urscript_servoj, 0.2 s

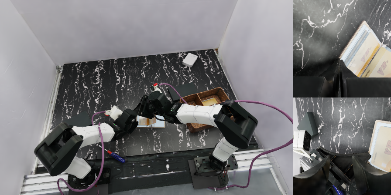R joints 48 93 48 11 -1 61, 275 49 106, 54 63 -56, 4 -68 -73, 39. L joints -48 88 33 0 -21 -83, 252 69 18, 63 -18 -76, 49 -67 56, 0. Camera -143 26 891, 54 -4 -84, -10 -99 -2
servoj([0.8361, 1.6203, 0.8422, 0.1957, -0.0245, 1.0704]) # right
rq_move(144) # right
servoj([-0.8323, 1.5289, 0.5846, 0.0086, -0.3618, -1.4562]) # left
rq_move(255) # left

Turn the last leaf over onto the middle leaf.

servoj([0.8355, 1.6661, 0.8393, 0.1537, 0.0558, 1.0527]) # right
rq_move(143) # right
servoj([-0.8272, 1.5476, 0.5800, 0.0076, -0.3596, -1.4516]) # left
